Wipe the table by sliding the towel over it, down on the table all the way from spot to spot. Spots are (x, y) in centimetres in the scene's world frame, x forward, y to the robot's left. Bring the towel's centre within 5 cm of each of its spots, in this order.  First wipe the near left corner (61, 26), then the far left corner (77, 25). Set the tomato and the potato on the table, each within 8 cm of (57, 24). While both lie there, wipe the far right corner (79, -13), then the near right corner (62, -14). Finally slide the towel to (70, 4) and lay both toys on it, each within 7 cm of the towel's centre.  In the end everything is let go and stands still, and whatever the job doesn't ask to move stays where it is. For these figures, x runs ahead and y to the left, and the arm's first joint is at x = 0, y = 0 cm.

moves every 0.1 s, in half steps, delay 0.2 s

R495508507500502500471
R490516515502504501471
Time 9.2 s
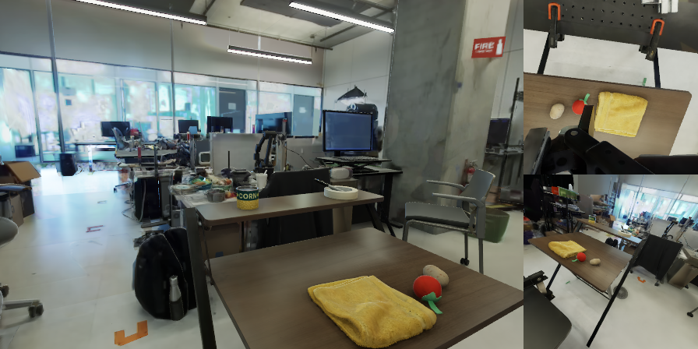C510 R605474308490599505418495443090e671408199

R473538534503510499473
R459558553504516500483
R442586576504524500493
R430606593504528500500
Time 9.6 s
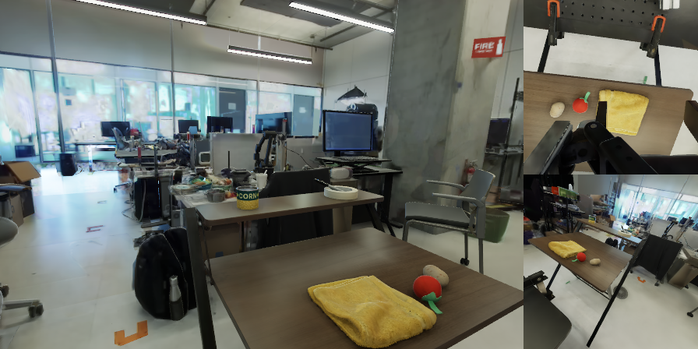C510 R603477311490599507417496444061e668405203

R421620604504532500500
R418628613505534498500
R414630616504536500500
R413630620504536500500
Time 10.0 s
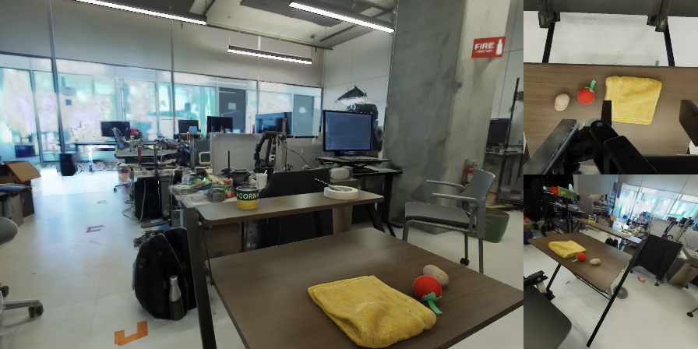C510 R593492323491599513411498455062e658397216

R411626626504536500500
R409626629505536498500
R407628631507536499500
R404630632506534500500
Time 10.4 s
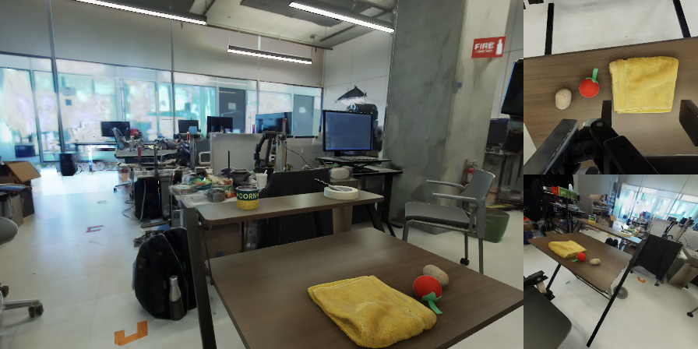C510 R582511338494598518404500471062e643391240

R403634629507534503500
R405638628507536503500
R410646623507536503500
R415652619507536503500
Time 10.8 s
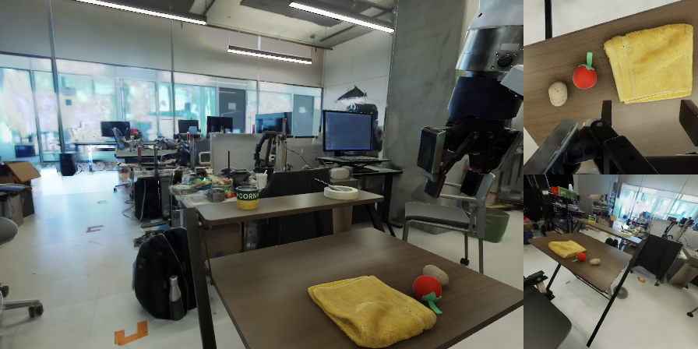C510 R570529353498597523401501486062e629396267

R423658607510534502500
R429662596510534502500
R443656576511530500500
R456650562513528501500
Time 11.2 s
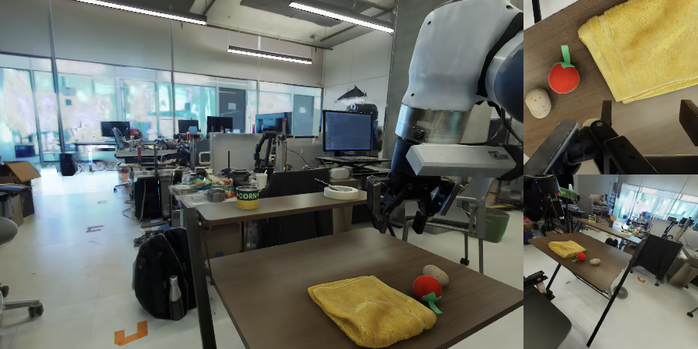C510 R561551366502597525400501503062e617410287

R469634546511520500500
R477620536511514500500
R484598530508508501500
R487582527508504501500
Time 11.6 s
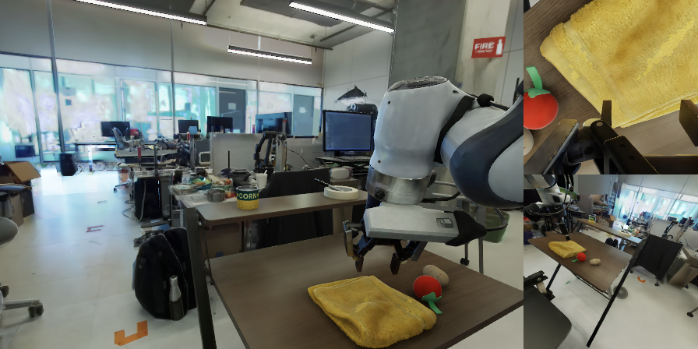C510 R557572370505596527401501515062e604425296

R490562526506502500500
R491548522506502500500
R490532520506502502500
R491522518506502502500
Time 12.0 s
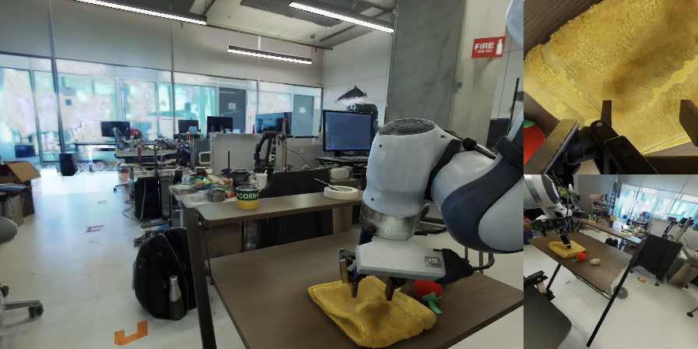C510 R556584372506596528401501516062e599434299

R493520512
R494520509
R495518507
R495518507
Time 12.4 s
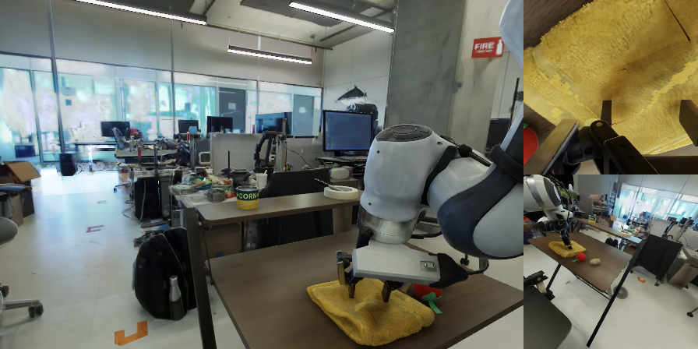C510 R556584373505596529401500516062e598435299

R495518507
R495518507
R495518507
R495518507
R495524507
R495528507
R486528498
R477528493
R453528477
R431528462
R405528442
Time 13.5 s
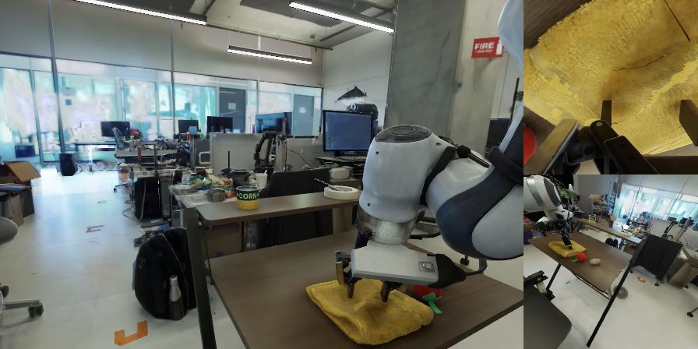C510 R554584373505595530401500516062e596436298

R389528427
R385526421
R383526421
R397524430499506497500
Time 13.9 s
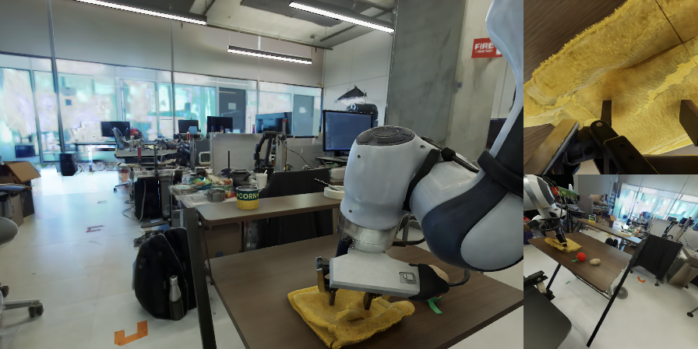C510 R540585365503595531401499514062e591437294

R410524444499506497500
R429522472499506497500
R444522495
R456522530
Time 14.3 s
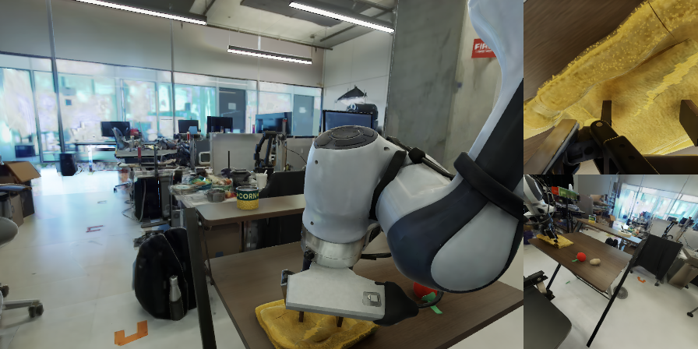C510 R525585355504595531401499514062e585440289

R462522558
R463522591
R464522617
R462522638
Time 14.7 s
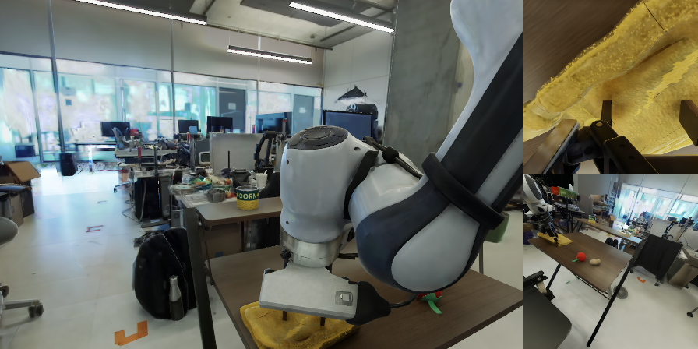C510 R519585360505595531401500517062e584445291

R459522645
R457522638
R455522628
R459522607
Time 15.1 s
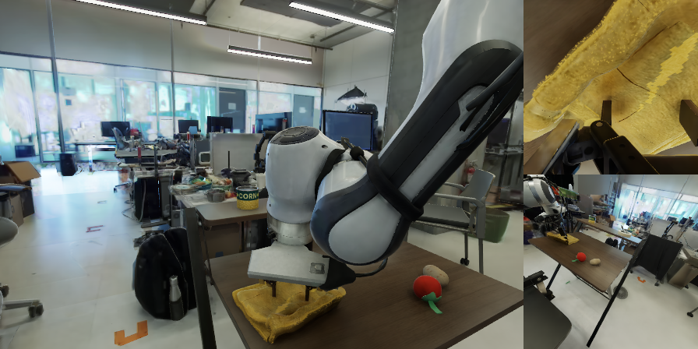C510 R516585379506595531401500517062e585456297

R462522588
R470522563
R478522545
R485522526
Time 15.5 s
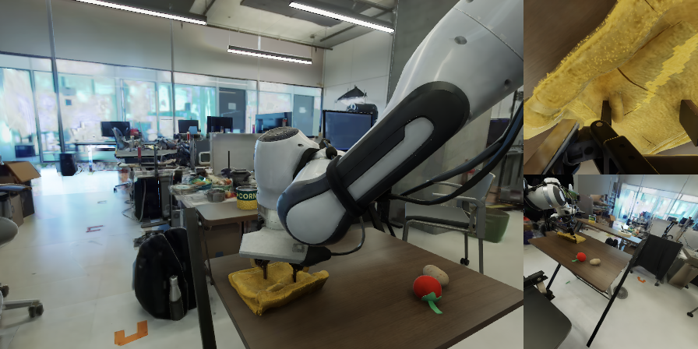C510 R511585393506595531401501517062e587471300

R492520514
R496520505
R500520500
R501520498
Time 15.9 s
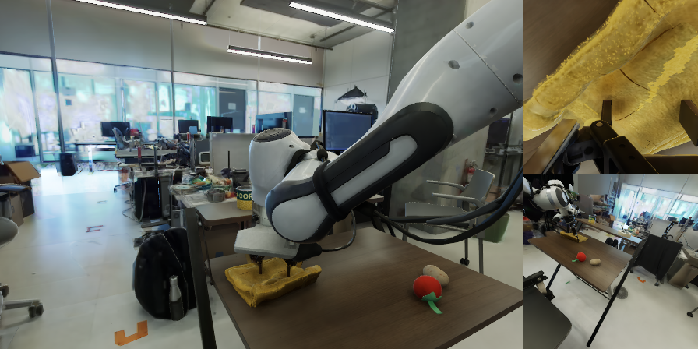C510 R509585396506594532401500517062e587479300

R503520497
R504520495
R504520495
R505520493
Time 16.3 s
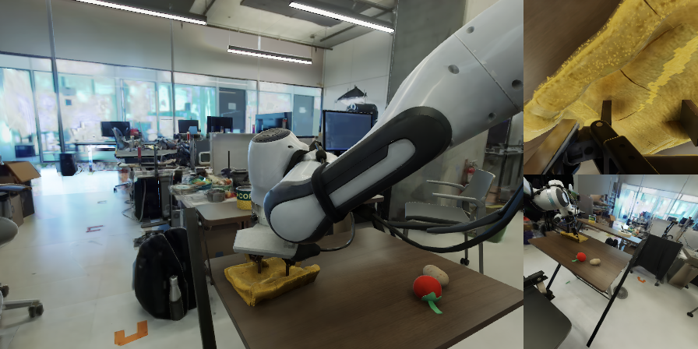C510 R509585397506594533401500517062e587480300

R505520493
R505520493
R505520493
R505520493
R505520493494498500500
R505506493494498500500
R505492493
R507460492494498500500
R510426491491498501500
R541404484487494501529
